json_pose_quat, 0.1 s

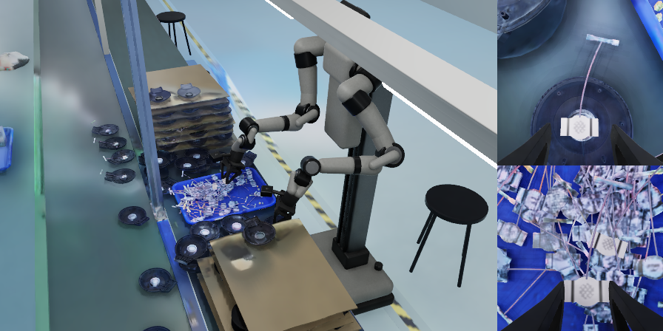R 525 -37 65, 43 8 -90, 16 -99 -1, 38. L 415 247 57, 40 -20 -90, -45 -89 0, 50. Base. Camera 969 1531 1245, -27 -78 -56, -94 33 0
{"right": {"position": [0.525, -0.037, 0.065], "rotation": [0.023, -0.971, -0.078, -0.224], "gripper": 0.038}, "left": {"position": [0.415, 0.247, 0.057], "rotation": [0.053, 0.948, -0.224, 0.221], "gripper": 0.050}, "base": [0.000, 0.000, 0.000]}

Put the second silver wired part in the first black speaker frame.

{"right": {"position": [0.525, -0.037, 0.066], "rotation": [0.022, -0.971, -0.080, -0.224], "gripper": 0.000}, "left": {"position": [0.414, 0.248, 0.057]}, "base": [0.000, 0.000, 0.001]}
